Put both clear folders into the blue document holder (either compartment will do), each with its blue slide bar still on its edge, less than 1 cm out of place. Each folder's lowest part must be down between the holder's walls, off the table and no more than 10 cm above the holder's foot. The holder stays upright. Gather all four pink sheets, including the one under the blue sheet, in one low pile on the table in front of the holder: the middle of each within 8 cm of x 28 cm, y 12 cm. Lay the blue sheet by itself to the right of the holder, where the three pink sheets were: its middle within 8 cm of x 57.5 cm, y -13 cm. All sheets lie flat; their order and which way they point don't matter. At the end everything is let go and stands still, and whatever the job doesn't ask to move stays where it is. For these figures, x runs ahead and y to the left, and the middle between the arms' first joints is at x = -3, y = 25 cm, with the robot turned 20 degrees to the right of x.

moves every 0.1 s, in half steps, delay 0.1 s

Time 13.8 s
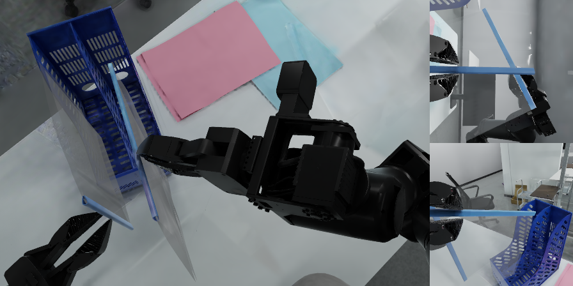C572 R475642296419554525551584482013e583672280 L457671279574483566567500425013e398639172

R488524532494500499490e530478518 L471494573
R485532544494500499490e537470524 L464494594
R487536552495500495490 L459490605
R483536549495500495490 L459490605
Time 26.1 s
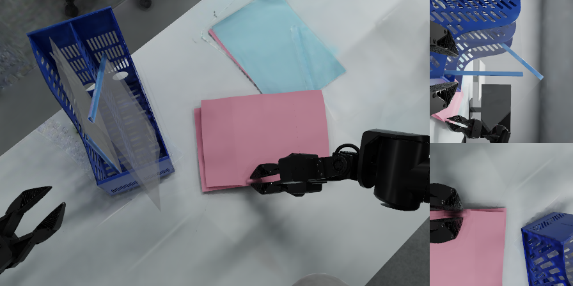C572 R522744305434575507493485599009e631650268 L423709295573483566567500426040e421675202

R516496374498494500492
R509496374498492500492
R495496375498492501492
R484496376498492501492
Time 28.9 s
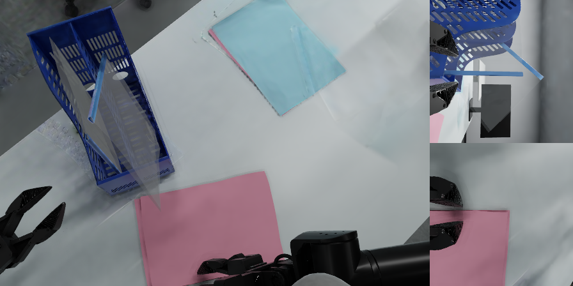C572 R491749255434575498481486597025e613676257 L423709295573483566567500426040e421675202

hold
hold
hold
hold
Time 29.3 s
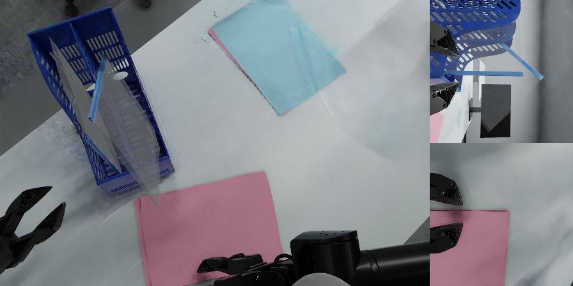C572 R491749255434575498481486597029e613676257 L423709295573483566567500426040e421675202

R503478511
R507454522500502502500
R519462571500518502500
R530484609498530501500
R540498628496536501500
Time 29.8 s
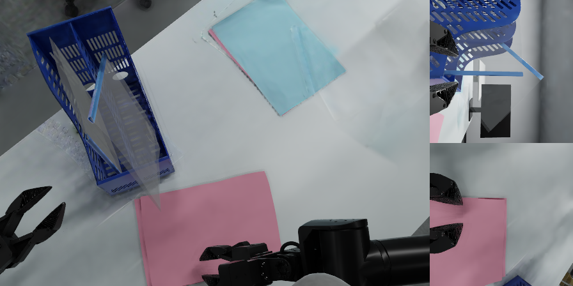C572 R493742264433575502489487599029e616673258 L423709295573483566567500426040e421675202

R542502628496536501500
R544502627496536499500e512502478
R542502626496536499500e502510478
R539502623495538503500
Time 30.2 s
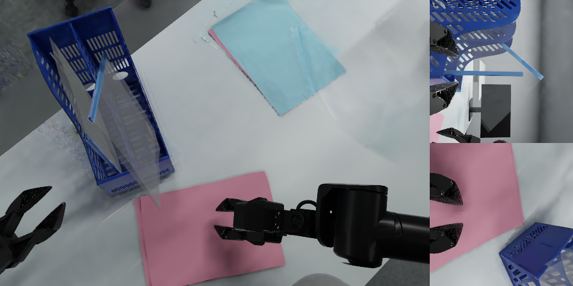C572 R501742287435575516512489599029e620671257 L423709295573483566567500426040e421675202

R540502626496538501500
R541502624496536501500
R538498627496536501500
R541498630496538501500
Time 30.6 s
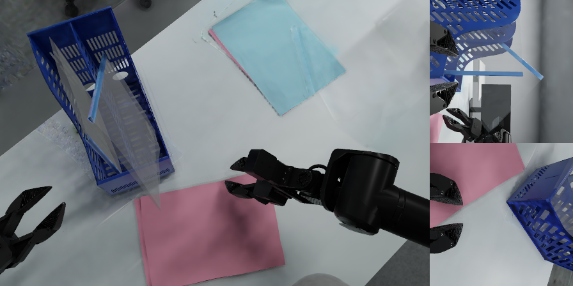C572 R510743315441575531540494591029e617674255 L423709295573483566567500426040e421675202

R537494629497536503500e455526507
R538496627497536503500e448526511
R536498625495538503500
R538496627496536501500
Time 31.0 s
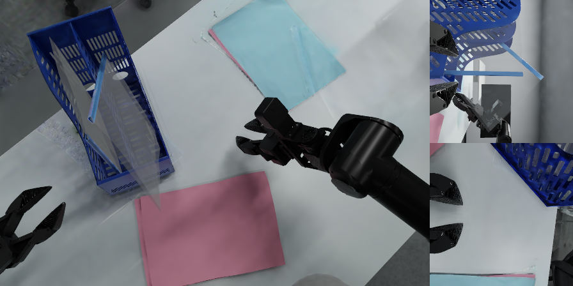C572 R518743341450575543563497578029e608678258 L423709295573483566567500426040e421675202

R537494629498536501500
R535498622497534503500
R533506614495530503500
R524510583498516501500
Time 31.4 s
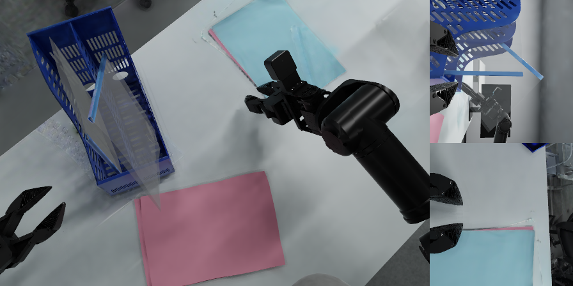C572 R525743363460576551578500562029e597679266 L423709295573483566567500426040e421675202

R513512553
R507514520e483498510
R503508505e488504499
R495502497
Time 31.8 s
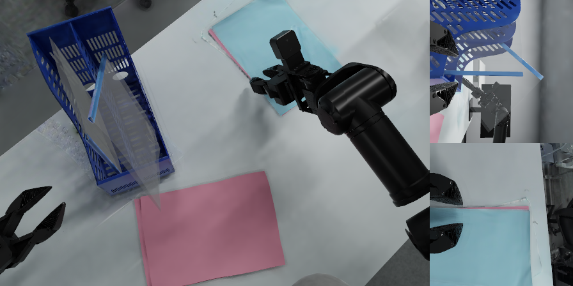C572 R529745376463576553583500556029e591677272 L423709295573483566567500426040e421675202

R501504496
R501504496
R501504496
R501502496
R499502498
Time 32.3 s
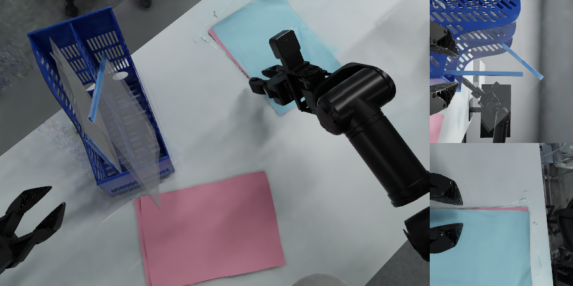C572 R528745376463576553583501556029e591677272 L423709295573483566567500426040e421675202

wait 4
R500508500500502500500
R500516500500504498500
R500522498
R500522498
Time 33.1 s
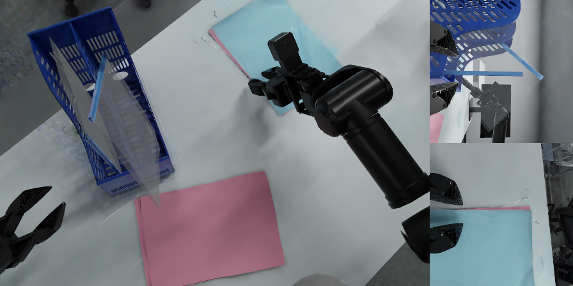C572 R528746376464576554583500555029e590678271 L423709295573483566567500426040e421675202

R500518498
R499512498
R498506500500500500471
R500502500500500500471
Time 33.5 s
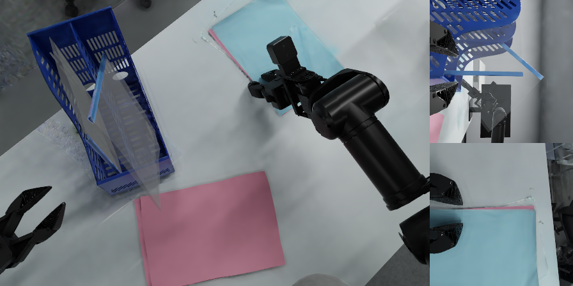C572 R528750376465577554584500555025e589678271 L423709295573483566567500426040e421675202

R498500500500500500480
R498500500500500500492
R498500500500500500492
R500500500500500500492
